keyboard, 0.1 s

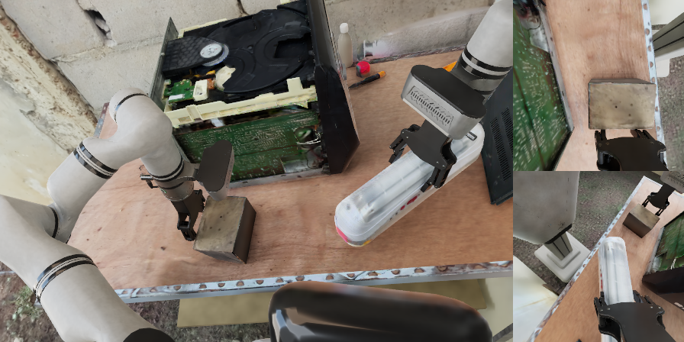R 135 541 351, -34 94 -8, -54 -12 83, 63. L -282 630 349, -13 99 3, -18 0 -98, 56. Camera 689, -20 79 58, 97 24 0

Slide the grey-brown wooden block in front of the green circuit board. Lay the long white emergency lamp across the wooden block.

R> r2 x39 L> d15 s4 q1 l1
